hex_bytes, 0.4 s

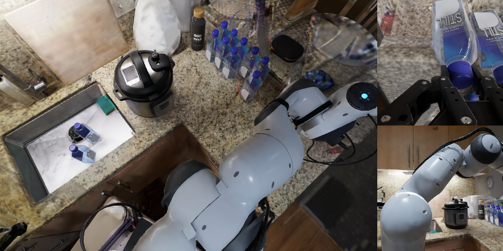R 524 715 351, 37 88 30, -65 2 76, 32. Camera 1068, 0 92 39, 100 0 0

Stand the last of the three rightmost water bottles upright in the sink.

C659194BB7507DA6BAFFD
